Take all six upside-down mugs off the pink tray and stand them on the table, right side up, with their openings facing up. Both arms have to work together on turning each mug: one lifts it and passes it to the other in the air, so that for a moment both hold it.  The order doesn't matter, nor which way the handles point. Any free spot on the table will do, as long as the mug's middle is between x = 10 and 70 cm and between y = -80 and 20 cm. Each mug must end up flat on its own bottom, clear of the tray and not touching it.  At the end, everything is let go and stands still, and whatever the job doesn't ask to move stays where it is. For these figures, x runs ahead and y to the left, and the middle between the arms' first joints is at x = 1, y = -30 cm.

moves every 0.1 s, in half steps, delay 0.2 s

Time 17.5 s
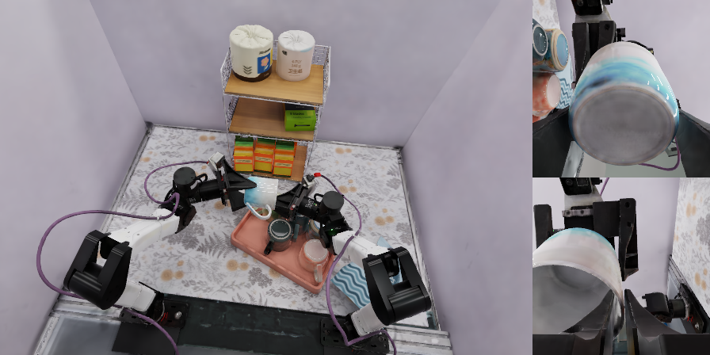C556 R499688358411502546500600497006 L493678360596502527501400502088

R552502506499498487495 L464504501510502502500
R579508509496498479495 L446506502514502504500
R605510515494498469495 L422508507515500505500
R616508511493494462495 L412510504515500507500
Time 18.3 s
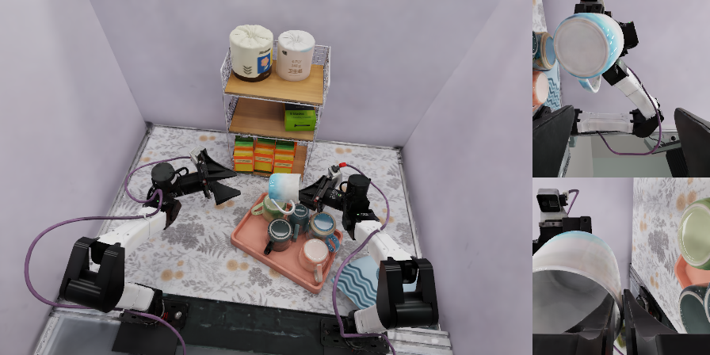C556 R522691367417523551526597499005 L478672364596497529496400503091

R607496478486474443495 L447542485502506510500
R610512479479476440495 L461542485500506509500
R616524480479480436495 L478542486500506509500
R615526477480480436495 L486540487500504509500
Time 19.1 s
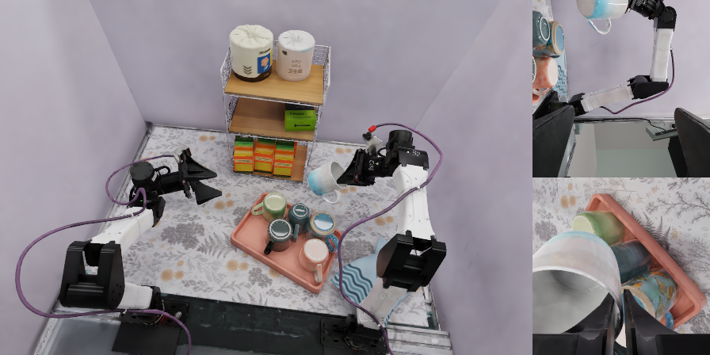C556 R559688376443570543580559511005 L466673363597498526497400502091

R593594503492492446495 L495536498501498507500
R591598508495494447495 L496528498503498508500
R582604513497496453495 L499520497502500505500
R576606517498498455495 L501514498
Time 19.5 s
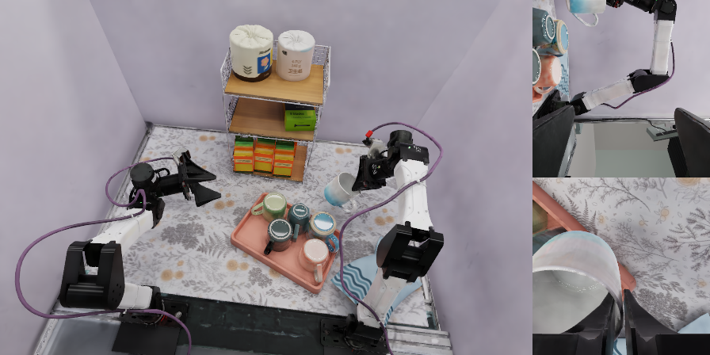C556 R574700377465586537594531516005 L465676363596499526498400504091

R565594521499498462495 L500510500
R556584521503500469495 L499506502
R538572517504502477495
R526566512504504486495
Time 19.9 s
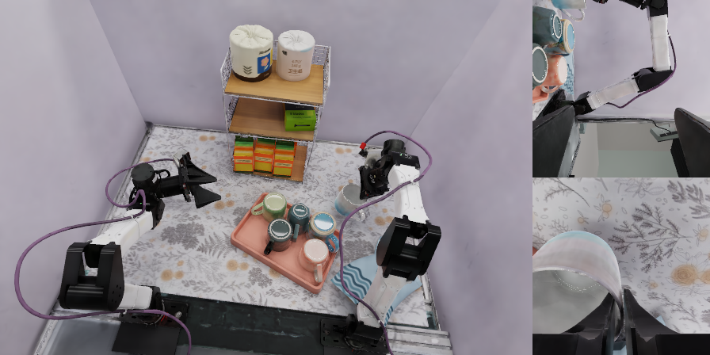C556 R584715378485593534598509520005 L465677362596501526500400503091

R514556508502504495495
R503550508
R498542504501506503495
R496536500500506504495
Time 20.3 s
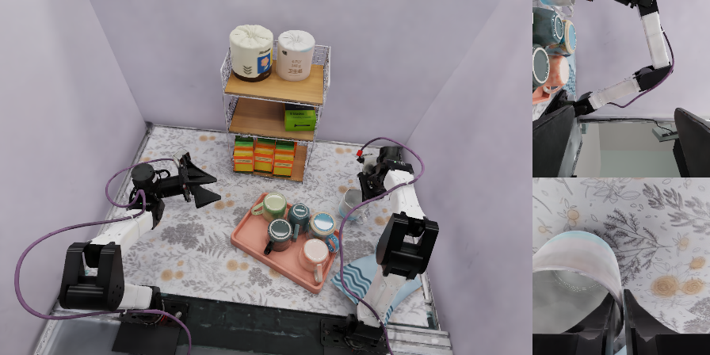C556 R589724379493594535598499522005 L465678362596501526500400502091

R495528498500506504495
R493524497499506506495
R492520494499506506495
R490516493497506507495
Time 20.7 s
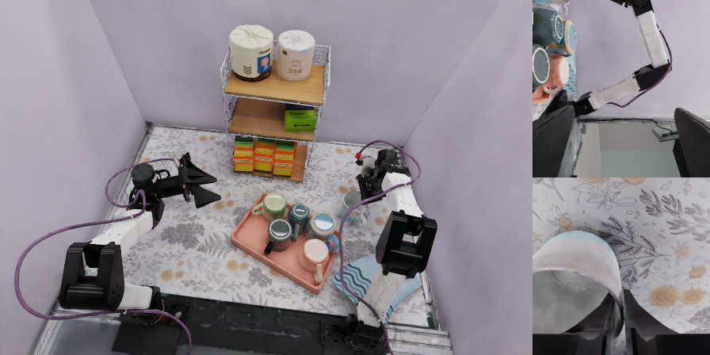C556 R590728380494593536598498522005 L465678362596501526500400502091

R491514491497506507495
R491512491497506507495
R491512491497506507495
R491512491497506507495
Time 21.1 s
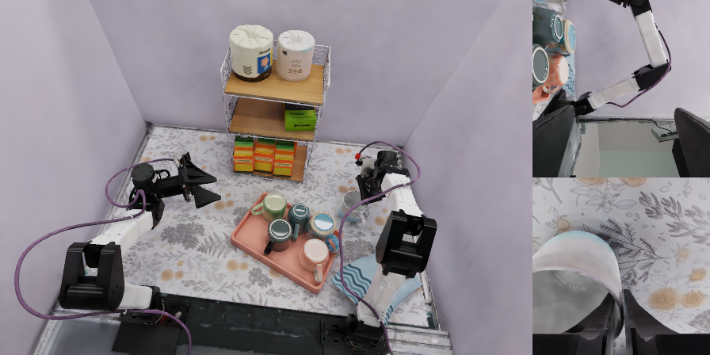C556 R590729381494593536598497522005 L465678362596501526500400503091

R491512491497506507495
R491512491497506507495
R491512491497506507495
R491512491498504505495
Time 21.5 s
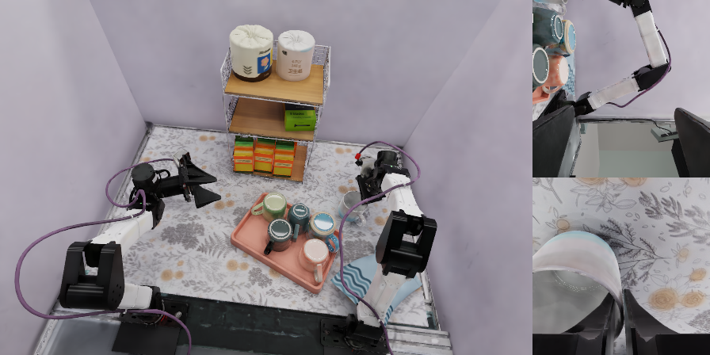C556 R590729381494593536598497522005 L465678363596501526500400503091

R491512491498504505495
R491512491498502505495
R491512491496502505495
R491512491495502506495
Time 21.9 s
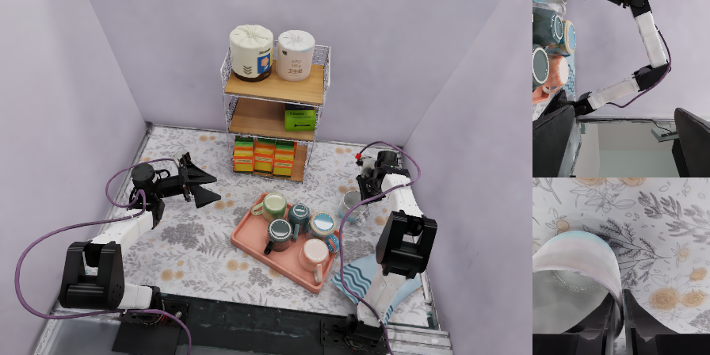C556 R590729381495593537598497521005 L465678363596501526500400503091

R495508496497502503529
R499502497499500502529
R499502497497500501526
hold
R503478499
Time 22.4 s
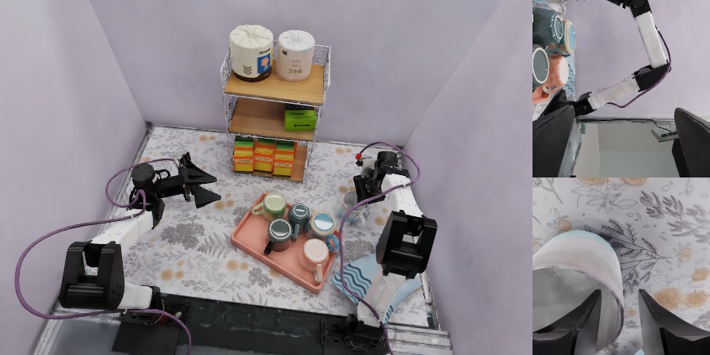C556 R589729380494593537598498521032 L465678363596501526500400503091

R503458499
R496418500498498499500
R490382502
R450378495500486500500
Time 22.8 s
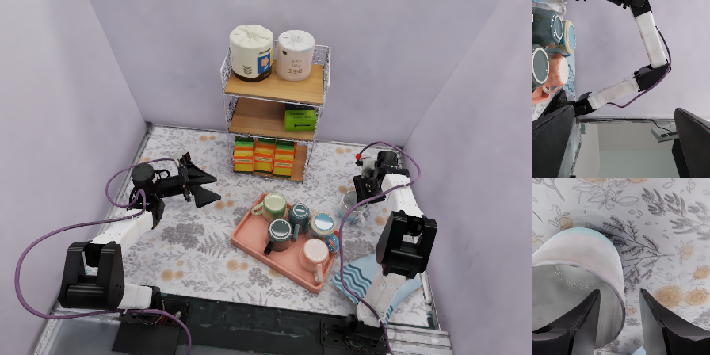C556 R589728380494593536598499521033 L465678363596501526500400503091

R410392481496478500500
R350426463493464501500
R309438458493454501500
R284440459499448502540
